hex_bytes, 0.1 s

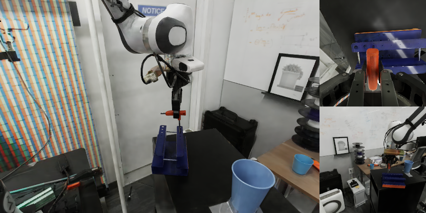R 57 278 554, 0 100 0, -16 0 -99, 20. Camera 439, -1 41 91, 100 2 0

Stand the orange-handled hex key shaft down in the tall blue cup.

7FF8027F3800800800FFF
